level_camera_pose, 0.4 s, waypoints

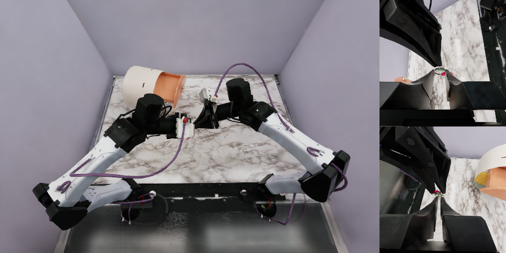R 23 554 325, -95 28 -12, -12 1 99, 9. L -5 554 310, 87 44 21, -1 45 -89, 29. Camera 852, 0 87 49, 100 0 0
R506639331405528488488501599009 L499639327587544521499545411029

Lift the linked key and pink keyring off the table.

R506639331405528487488503599009 L498640327587545521499544410015
